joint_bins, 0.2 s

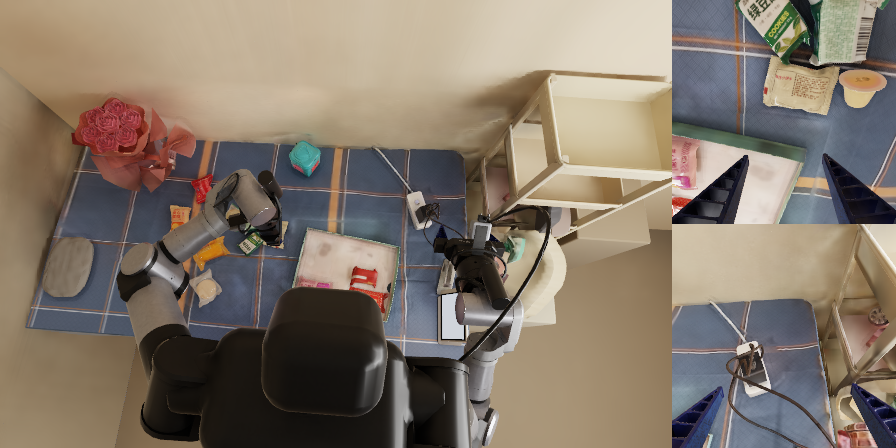R joints 6 -22 -24 -141 -35 76 -88, 392 -352 231, 83 0 -55, 1 -100 0, 103. L joints -52 44 -41 -96 64 92 -59, 386 141 110, 1 -7 -100, 99 14 0, 63. Camera 73 -32 1234, 29 1 -96, 7 -100 1

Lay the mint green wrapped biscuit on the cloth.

128 128 128 128 128 128 128 255 120 134 131 160 131 127 151 152
